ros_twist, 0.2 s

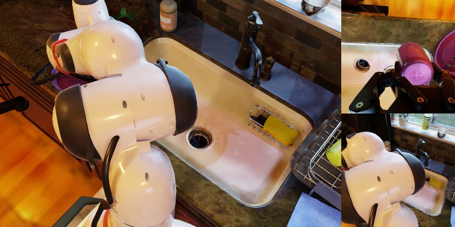R 305 467 146, 1 3 -100, -7 100 3, 62. Camera -97 -155 1084, 40 35 -85, 66 -75 0

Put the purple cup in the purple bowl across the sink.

twist: {linear: {x: -0.004, y: 0.065, z: -0.004}, angular: {x: -0.02, y: 0.00, z: 0.00}}
gripper: {position: 0.022}
